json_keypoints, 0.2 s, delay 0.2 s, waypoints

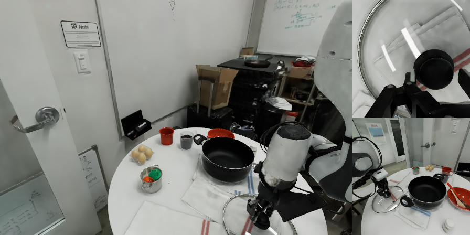R 427 59 56, 0 0 -100, 59 81 0, 62. Camera 446 528 617, 53 -72 -45, -80 -60 1
{"arm": {"points": [427.2, 59.3, 175.9, 403.1, 26.1, 55.9, 451.3, 92.8, 56.0]}}

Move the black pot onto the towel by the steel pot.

{"arm": {"points": [433.7, 49.8, 241.0, 409.0, 16.5, 121.1, 457.2, 83.0, 120.9]}}
